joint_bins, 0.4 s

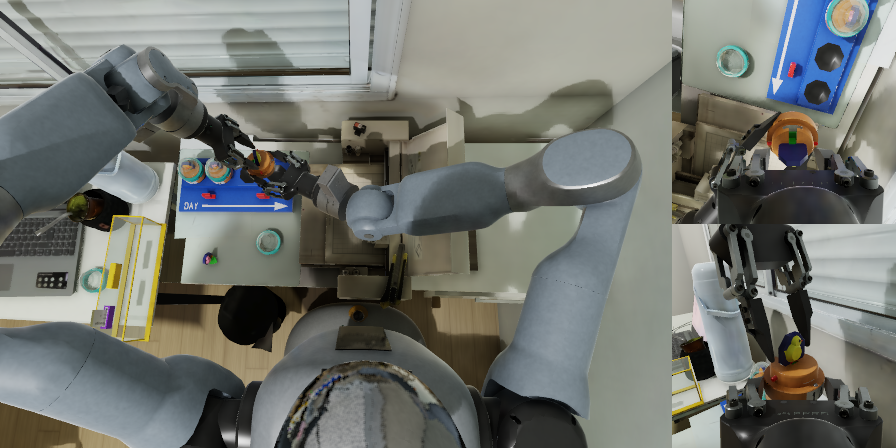R joints -144 -71 85 109 97 20 24, 462 220 206, 46 83 -31, 86 -51 -9, 64. L joints 90 58 -39 -96 95 -11 -54, 461 223 251, 2 -35 -93, 97 23 -7, 49. Camera 145 9 1002, 22 5 -97, 1 -100 -5

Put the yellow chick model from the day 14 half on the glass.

128 128 128 128 128 128 128 57 127 128 129 126 128 128 130 15
